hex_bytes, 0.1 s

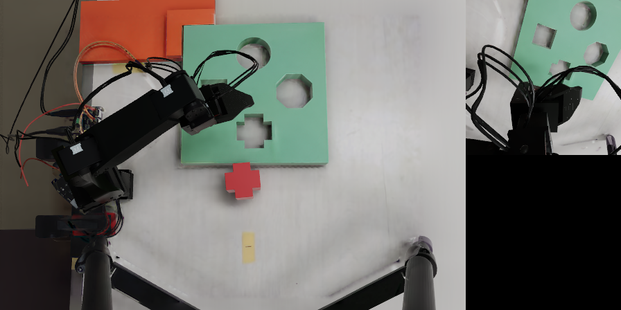R -46 438 107, 7 100 3, 95 -8 32, 50. Camera 542, -6 99 15, 100 6 0

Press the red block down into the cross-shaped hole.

7C38047F87FD7FF81D560
